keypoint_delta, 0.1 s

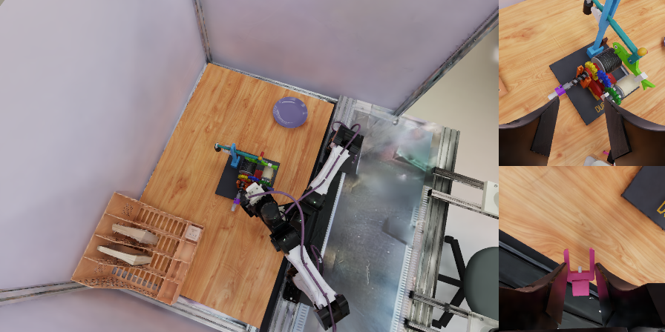R 171 1292 176, -45 89 -12, -28 -1 96, 39. L 9 1103 229, -52 43 74, 78 -10 61, 57. Camera 1349, 0 95 30, 100 0 0

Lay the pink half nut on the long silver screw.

R500500500490500537511500462 L509485512502513493500476513
